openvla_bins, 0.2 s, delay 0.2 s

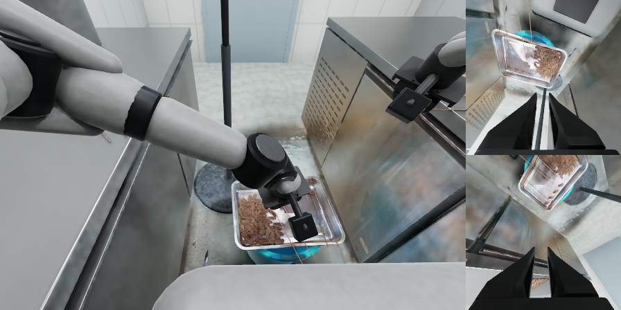R 355 -93 437, 9 46 88, -67 -63 40, 21. L 108 110 508, 6 51 86, -95 31 -12, 20. Base. Camera 1094, 0 -70 -71

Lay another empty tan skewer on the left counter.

142 118 128 131 140 142 61 143 144 136 126 131 127 60 128 128 128
